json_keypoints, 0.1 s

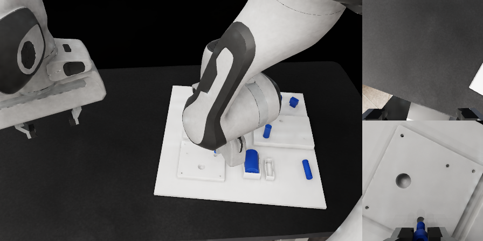R 435 -128 54, 1 -1 -100, 96 28 1, 11. L 334 190 256, 0 -1 -100, 33 -94 1, 58. Camera -121 3 710, 70 -6 -71, -8 -100 0
{"right": {"points": [433.4, -126.9, 174.2, 419.8, -132.6, 54.1, 449.8, -123.9, 54.3]}, "left": {"points": [334.1, 190.5, 376.1, 346.8, 152.9, 256.3, 320.7, 226.6, 255.9]}}

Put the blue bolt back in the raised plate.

{"right": {"points": [442.3, -149.6, 220.8, 430.5, -152.0, 101.0, 450.0, -147.4, 100.6]}, "left": {"points": [334.2, 190.7, 376.1, 346.7, 153.3, 256.3, 320.9, 226.6, 255.9]}}
